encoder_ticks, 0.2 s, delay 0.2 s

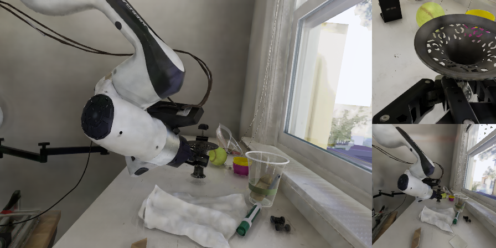R joints 37 -11 -55 -149 99 136 38, 531 -20 56, 71 57 -41, 63 -78 0, 23. Camera 317 -586 240, 28 95 -14, 96 -27 8
2471,1918,1424,353,3169,3601,2483,23

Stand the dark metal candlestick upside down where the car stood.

2478,1958,1411,355,3197,3566,2460,0
